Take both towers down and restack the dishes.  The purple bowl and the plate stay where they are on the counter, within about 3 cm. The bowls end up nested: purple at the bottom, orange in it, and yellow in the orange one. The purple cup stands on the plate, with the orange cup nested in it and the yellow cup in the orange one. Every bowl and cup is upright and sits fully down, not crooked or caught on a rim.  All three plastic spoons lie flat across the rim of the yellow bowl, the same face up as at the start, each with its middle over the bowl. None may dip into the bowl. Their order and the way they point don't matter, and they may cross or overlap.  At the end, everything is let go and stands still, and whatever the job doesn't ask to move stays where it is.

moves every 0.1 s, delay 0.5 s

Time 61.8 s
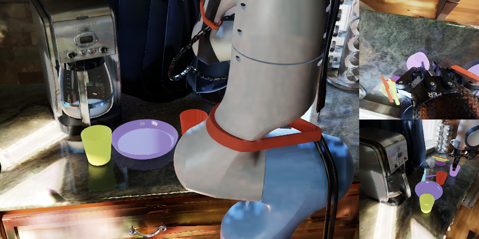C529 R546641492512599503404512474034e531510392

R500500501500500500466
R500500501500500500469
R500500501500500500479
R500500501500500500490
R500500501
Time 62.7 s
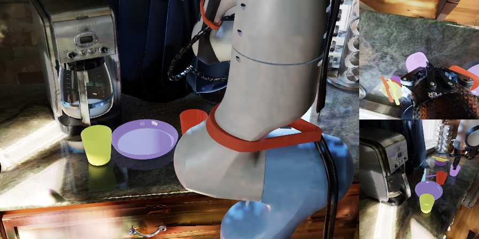C529 R546641492512599503404512474003e531510391

R500500501
R500500501
R500488501
R500475500
R498454500
R497437498
R487432497
R478435496
R462449495498499502497
R450461496498499503497
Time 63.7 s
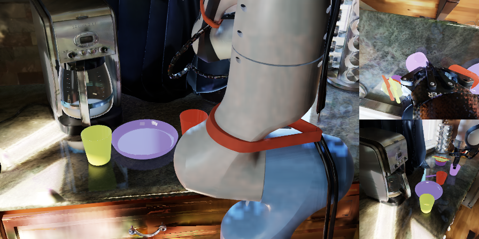C529 R546638493512599504404513474003e531510389

R434476497498500503497
R423486498498500503497
R413494498497500503497
R408497498497501503497
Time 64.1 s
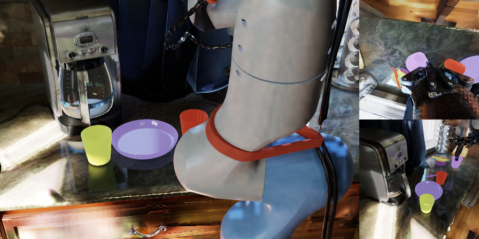C529 R545620493515599505405515475003e530509380

R405500500497501503497
R404501502496501503497
R405504503496501503497
R405507503495501503497
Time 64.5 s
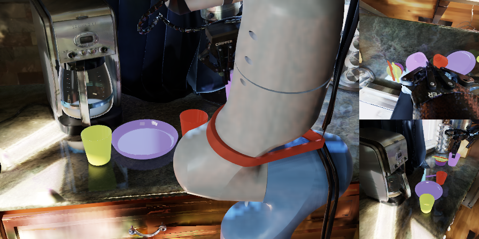C529 R527612493514599506405516473003e528509376

R416515504495502503497
R427522504495502502497
R449534505495501501497
R466543505496501501497
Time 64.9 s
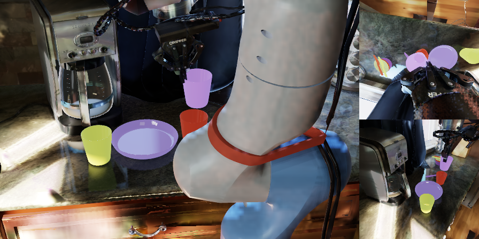C529 R499610493514599508405516473003e525509379

R481546506497500501497
R489546506
R493532504
R495519502
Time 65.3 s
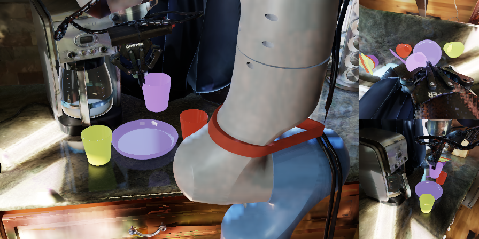C529 R475614492513599506404514474003e522510388

R496509501
R497503500
R497502500
R498502500
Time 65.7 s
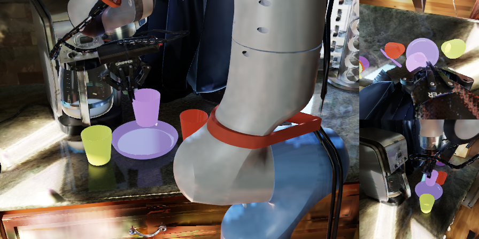C529 R469626494513599504404513474003e520512397

R498502500
R498502499
R499502499
R499502500
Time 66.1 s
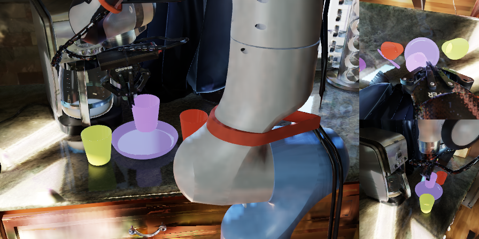C529 R469629494512599503404513474003e519513400

hold
hold
hold
hold
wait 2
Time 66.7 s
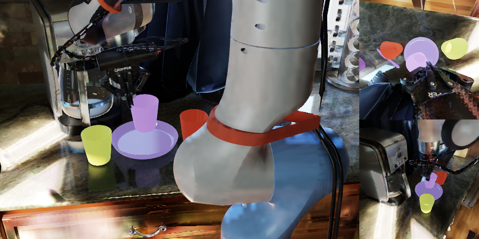C529 R468629494512599504404513473003e519513400

hold
R499506500
R498512500498500500497
R498519500
R498523500497500500497
R499521501
R500518502
R500515502
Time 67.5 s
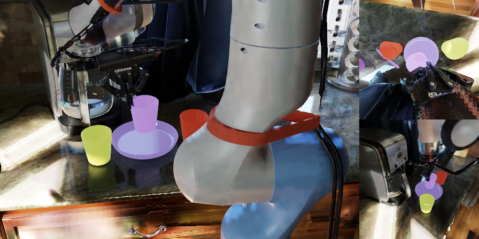C529 R468630494512599503404512473003e519513401

R500512502
R500508501
R501504501
R501502500
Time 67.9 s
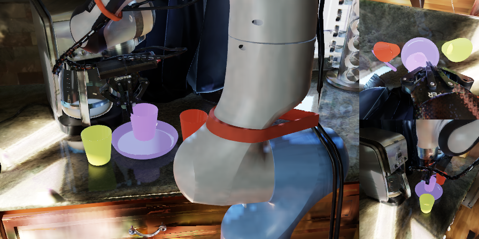C529 R467636493511599501404511473003e519515404

hold
hold
R502500500501500500531
R502500500501500500531
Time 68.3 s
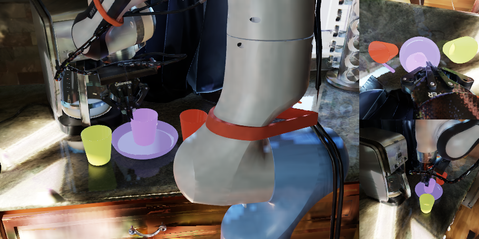C529 R467640494511599500404511473003e518516407

R502500500501500500529
R502500499500500500519
R501499499500500500510
hold
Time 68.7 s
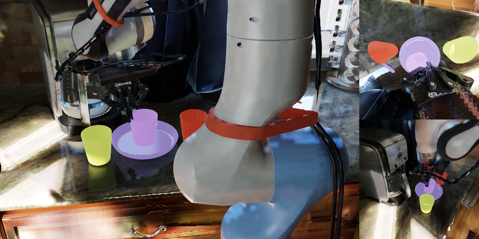C529 R467640494511599500404511473004e518516407

hold
hold
hold
hold
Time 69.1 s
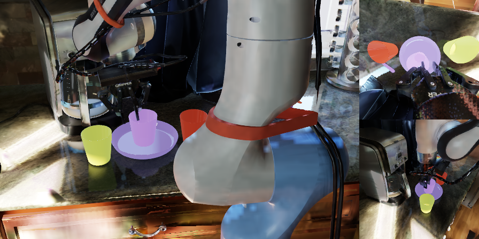C529 R467640494511599501404511473033e518516407

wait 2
R501489499
R501479499
R505474499
R510471497
R521474496
R530479496
R543486496498499500500
R553491495
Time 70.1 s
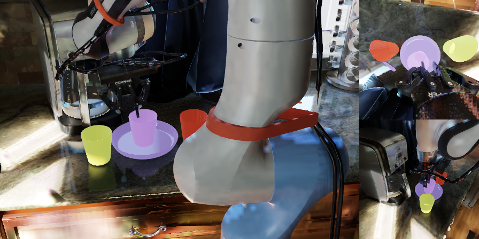C529 R467638495511599502404512473034e519515405

R562495493
R568497493
R558499494499497502500
R546500495500497502500
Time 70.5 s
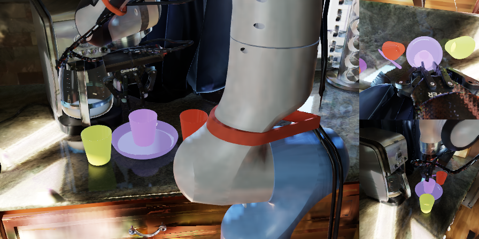C529 R473630496512599504404513475034e520513400

R524500495500497502500
R508500496499497503500
R499500497499497503500
R496500499499497503500
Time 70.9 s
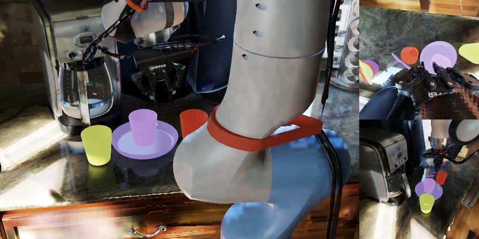C529 R493629496514599503404514476034e523511394

R496500500499497502500
R496501500499497502500
R497500500
R498500500
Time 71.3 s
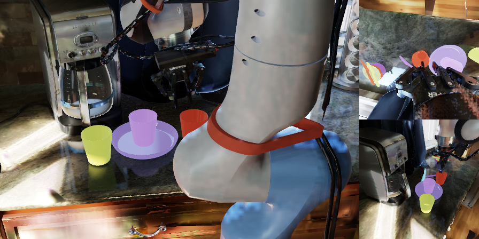C529 R502628495514599503404515476034e525510390

hold
hold
hold
hold
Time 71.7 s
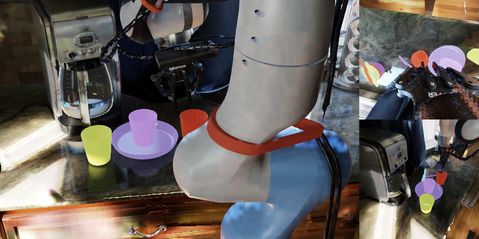C529 R502628494513599503404513475034e525510389

hold
hold
R500507501
R500514501
